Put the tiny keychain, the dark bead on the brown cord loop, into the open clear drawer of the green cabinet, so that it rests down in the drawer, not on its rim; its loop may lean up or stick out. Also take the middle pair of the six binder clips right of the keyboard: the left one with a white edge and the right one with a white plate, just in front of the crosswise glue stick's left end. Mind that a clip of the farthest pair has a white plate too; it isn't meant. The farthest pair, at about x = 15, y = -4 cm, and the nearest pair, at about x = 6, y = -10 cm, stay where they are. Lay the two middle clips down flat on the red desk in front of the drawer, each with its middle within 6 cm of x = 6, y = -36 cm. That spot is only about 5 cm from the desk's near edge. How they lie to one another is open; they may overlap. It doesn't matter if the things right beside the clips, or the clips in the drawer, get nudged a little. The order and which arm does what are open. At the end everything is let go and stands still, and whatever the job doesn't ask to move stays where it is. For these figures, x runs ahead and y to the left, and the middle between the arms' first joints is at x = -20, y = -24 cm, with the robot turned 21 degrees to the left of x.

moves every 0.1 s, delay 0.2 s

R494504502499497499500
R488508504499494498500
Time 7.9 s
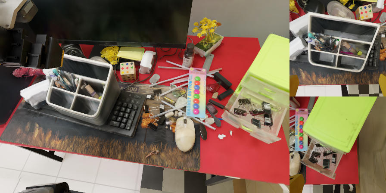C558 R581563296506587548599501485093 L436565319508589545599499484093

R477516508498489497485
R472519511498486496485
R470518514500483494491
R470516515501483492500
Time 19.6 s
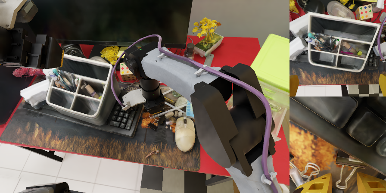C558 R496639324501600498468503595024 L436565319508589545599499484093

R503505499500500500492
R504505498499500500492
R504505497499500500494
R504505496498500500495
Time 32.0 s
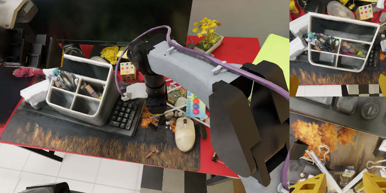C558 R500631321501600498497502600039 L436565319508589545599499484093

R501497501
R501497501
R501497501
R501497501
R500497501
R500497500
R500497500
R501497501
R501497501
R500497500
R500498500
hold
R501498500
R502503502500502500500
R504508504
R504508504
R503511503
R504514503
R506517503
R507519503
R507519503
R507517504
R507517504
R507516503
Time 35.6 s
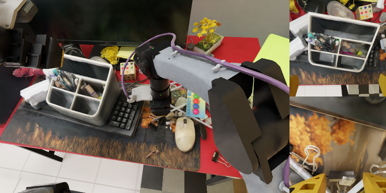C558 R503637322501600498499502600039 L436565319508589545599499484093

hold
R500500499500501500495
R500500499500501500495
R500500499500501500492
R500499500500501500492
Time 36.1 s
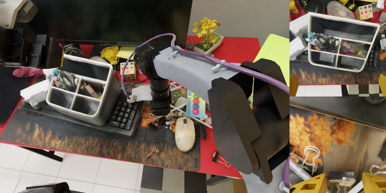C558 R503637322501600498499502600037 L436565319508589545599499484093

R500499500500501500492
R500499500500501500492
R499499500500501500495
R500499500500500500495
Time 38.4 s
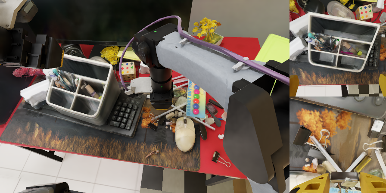C558 R505623319501600499503501600031 L436565319508589545599499484093

R528494470504507501500
R518495485505506501500
R518495486506506502500
R520496483506506502500
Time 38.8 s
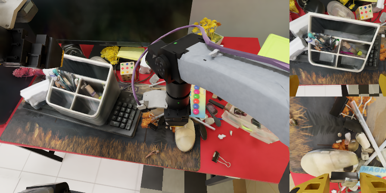C558 R515620304502600495509504600031 L436565319508589545599499484093

R527497474505507501500
R520494483505506501500
R519495485506506501500
R522498483506506500500
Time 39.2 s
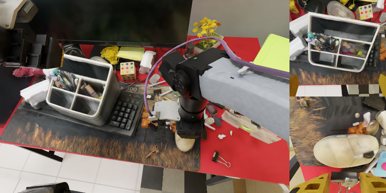C558 R522621295502600496514503599031 L436565319508589545599499484093

R529500474505507500500
R522497483505506500500
R524497487505505500500
R528499487504504500500
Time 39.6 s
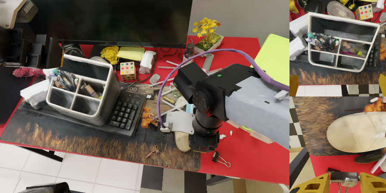C558 R529621287501600498519502598031 L436565319508589545599499484093

R537503480503503499500
R527500486504501499500
R527499488504498499500
R531501488503498499500
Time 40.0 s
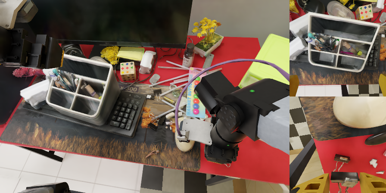C558 R538621281500600500526500596031 L436565319508589545599499484093

R540503483
R529501488502497499500
R526508488502495499500
R525515486500495498500
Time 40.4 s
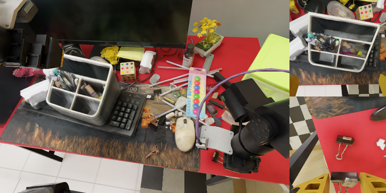C558 R548622276500600502530498595031 L436565319508589545599499484093

R527518486500497498500
R517518495502496499500
R508518502504495499500
R504518505504495499500
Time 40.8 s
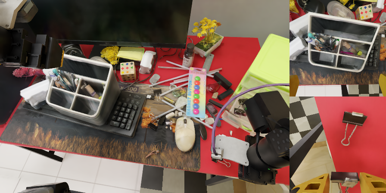C558 R556626271500600500531500595031 L436565319508589545599499484093

R503516506503496499500
R502513507503497499500
R502513506502498499500
R502513504
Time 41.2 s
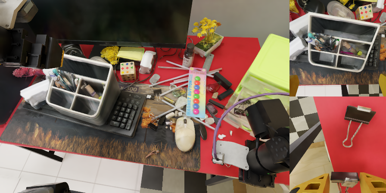C558 R557631270500600502529498596031 L436565319508589545599499484093

R502512504
R502509503
R502509503
R503509502
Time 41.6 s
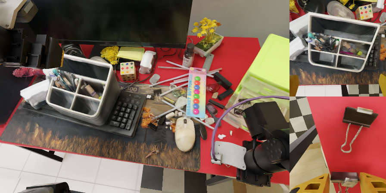C558 R557634271500600503529497596031 L436565319508589545599499484093

R503508501
R503506501
R502504501
R502504501
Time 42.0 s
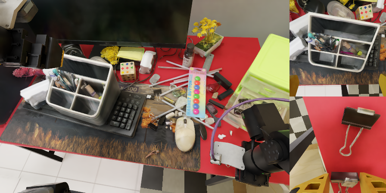C558 R557636271500600503529497596031 L436565319508589545599499484093

R502504500
R502504500
R502503500
R502501500
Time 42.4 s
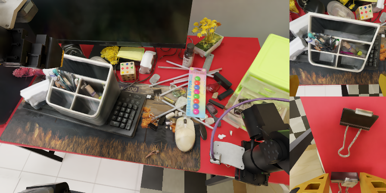C558 R557636272500600504528497596031 L436565319508589545599499484093

hold
hold
hold
hold
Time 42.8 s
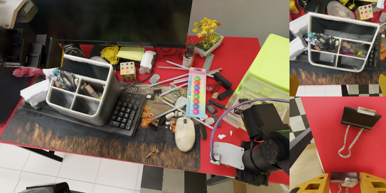C558 R557637272501600503527497596031 L436565319508589545599499484093

hold
R500502501
R500505502
R499504502500500500514
R499503501500500500511
R499500502501500500506
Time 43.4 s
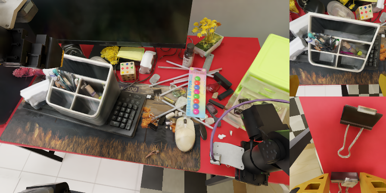C558 R558637272501600503527497596033 L436565319508589545599499484093

hold
hold
hold
R499491500
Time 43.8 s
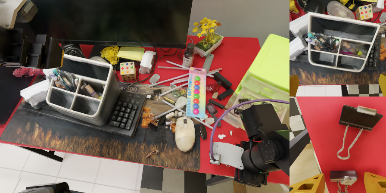C558 R558638272501600503527496596042 L436565319508589545599499484093

R499482499
R496466500
R494451501
R482453507500499501495
R472463506497498502495
R465474505494498503492
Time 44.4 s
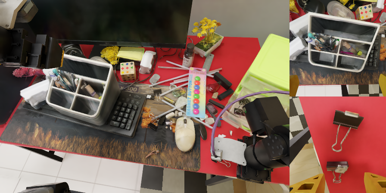C558 R557630275501600507526493596041 L436565319508589545599499484093

R463483507493499503492
R461487510495500503493
R458490512496500504500
R469491508497501504500
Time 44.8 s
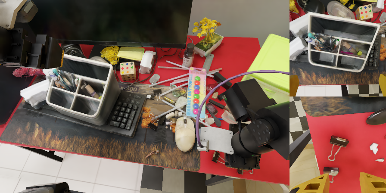C558 R546623280500600506518494598031 L436565319508589545599499484093

R467492508496498506500
R462492508496495508500
R463492508497494508500
R459493505496489510500
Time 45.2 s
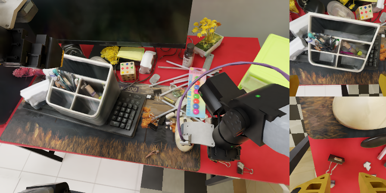C558 R537622283499600504514496599029 L436565319508589545599499484093

R457494504496485512500
R450495505496481515500
R446496504497477516500
R445495505497476517500
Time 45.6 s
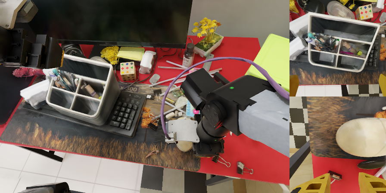C558 R527622285493600499503501600029 L436565319508589545599499484093

R445495506498476518500
R458493505499482515500
R464494503499483514500
R467494502498482514500
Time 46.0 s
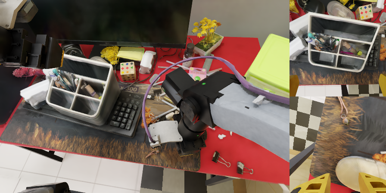C558 R514624286483598493481504598029 L436565319508589545599499484093

R466499502498485513500
R468502500498488511500
R471503498499492509500
R474501499500494508500
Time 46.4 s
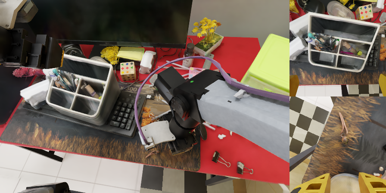C558 R507625286477596488467504594029 L436565319508589545599499484093

R478499501500496507500
R482501500499497506500
R485503499499497506500
R486504497498497506500
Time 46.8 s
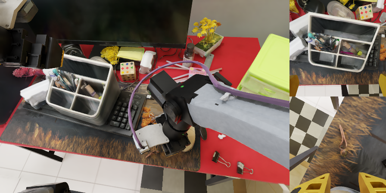C558 R503627286474596487463502593029 L436565319508589545599499484093

R487505496498497506500
R489507493497497505500
R490506492497497504500
R491503493497498504500
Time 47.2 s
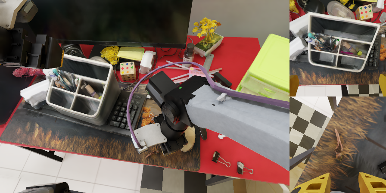C558 R502628287472595489462500592029 L436565319508589545599499484093

R491501494497498504500
R492501494496498503500
R492501494496498503500
R492501494496498503500
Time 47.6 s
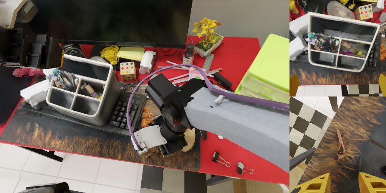C558 R501629286472595488461500592029 L436565319508589545599499484093

R493499496498498503500
R494498498499499503500
R496498500
R498498501
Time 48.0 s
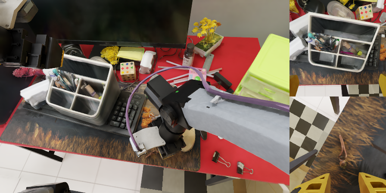C558 R500630285471595485460502592029 L436565319508589545599499484093

R499499501
R499499502
R500499502
hold
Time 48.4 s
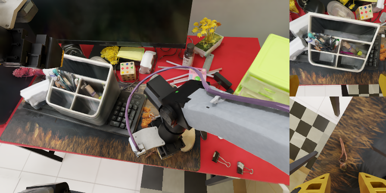C558 R499630285469594485460502591029 L436565319508589545599499484093

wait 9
R499506499500498500500
R498512497500497500500
R499512497500497500500
R501515495
R502516494
R504516492
R504518491497499498500
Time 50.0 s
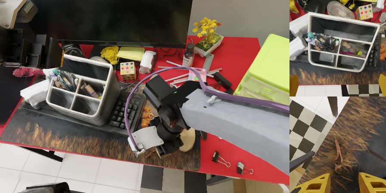C558 R498631286468594486458499591029 L436565319508589545599499484093

R505518491497499498500
R504518491497499498500
R505518490497500498500
R505517490497500498500
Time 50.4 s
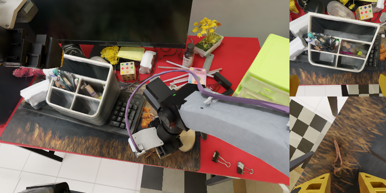C558 R498634286469594486457499590029 L436565319508589545599499484093

R505515490497500498500
R505514491497500498500
R505512491497500498500
R505511490497500498500
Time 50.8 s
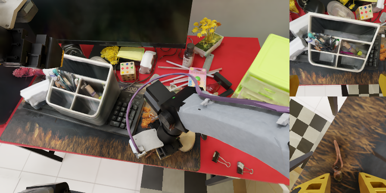C558 R498636286468594486457499590029 L436565319508589545599499484093

R505510489497500497500
R506510489497500497500
R505508491497500498500
R504505495
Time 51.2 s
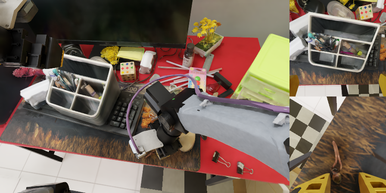C558 R498637286468594486457499590029 L436565319508589545599499484093

R502502499
R501502499
R501502499
R502502499499501499495
R501501499499501499495
R502502499499501499492
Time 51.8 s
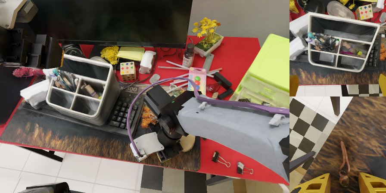C558 R499639284469594485457501590028 L436565319508589545599499484093

R502502498499500499492
R502501498499500499492
R503502498499500499492
R503501498499500499493
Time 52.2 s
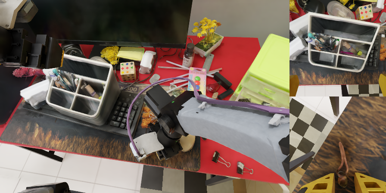C558 R498639285469594485457500590018 L436565319508589545599499484093

R503502498499500498494
R503501497499500498495
R503501497499500498495
R503501498499500498495
